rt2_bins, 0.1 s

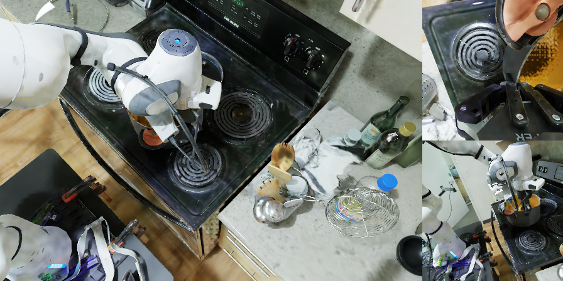R 491 -78 160, 1 5 -100, 23 97 5, 5. Camera 208 -416 936, 34 29 -89, 66 -75 1

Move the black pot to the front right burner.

0 125 119 128 128 128 125 255
